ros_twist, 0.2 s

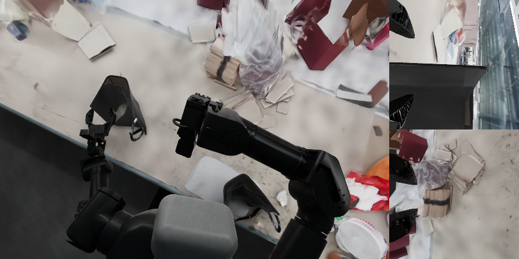R 471 108 465, 60 3 -80, -6 100 0, 43. L 374 664 102, 90 44 0, 44 -90 4, 92. Camera 159 17 1117, 29 13 -95, 43 -91 0

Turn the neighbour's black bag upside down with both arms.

right_twist: {linear: {x: 0.000, y: 0.000, z: 0.000}, angular: {x: 0.00, y: 0.00, z: 0.00}}
right_gripper: {position: 0.041}
left_twist: {linear: {x: 0.082, y: 0.040, z: -0.054}, angular: {x: 0.00, y: 0.01, z: 0.00}}
left_gripper: {position: 0.092}
